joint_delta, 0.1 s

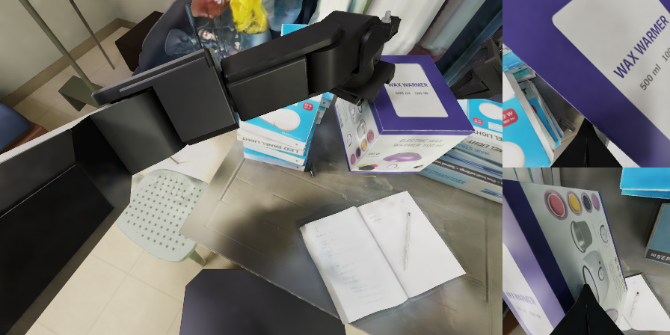R joints -48 61 46 -89 -105 -39 73, 567 -366 223, 16 47 -87, -35 -80 -49, 0. L joints 61 3 -72 82 65 30 -69, 557 -189 224, 17 -49 -86, -72 -65 23, 0. Torso joints 82. Base. Camera 217 25 555, 49 1 -87, 0 -100 -2

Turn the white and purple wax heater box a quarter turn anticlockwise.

R491485497479494507507500 L505517506514502499505500 B500500500
